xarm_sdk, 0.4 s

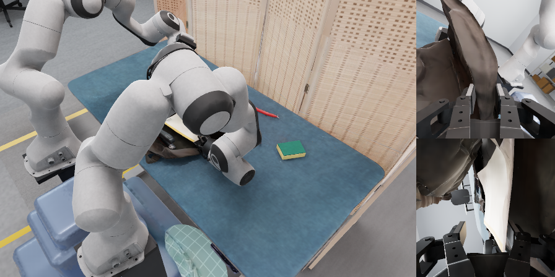R 432 -73 67, 10 97 -22, -12 -20 -97, 51. L 513 125 207, -55 -80 -23, -74 34 58, 25. Camera -67 -737 942, 44 52 -73, 76 -65 0
right.set_servo_cartesian([432.2, -72.6, 66.9, -102.5, 5.7, -6.9])
right.set_gripper_position(515)
left.set_servo_cartesian([513.2, 124.6, 206.8, 111.1, -51.3, -51.3])
left.set_gripper_position(251)

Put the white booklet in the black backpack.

right.set_servo_cartesian([429.6, -63.7, 64.5, -123.6, 0.2, -9.8])
right.set_gripper_position(700)
left.set_servo_cartesian([513.2, 124.6, 206.6, 111.1, -51.3, -51.3])
left.set_gripper_position(3)
